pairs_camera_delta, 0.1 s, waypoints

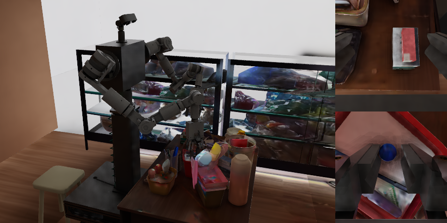R 151 249 1712, 2 96 26, -92 12 -36, 22. L 171 38 2126, -19 96 -19, -94 -12 32, 72. Camera 947, 0 -94 -34

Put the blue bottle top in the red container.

R: position x=-3 y=-33 z=-14 rotation rx=+0.0 ry=+0.0 rz=-0.4 grip=+20 | L: position x=-1 y=+1 z=+0 rotation rx=-0.2 ry=-0.2 rz=+0.3 grip=+2
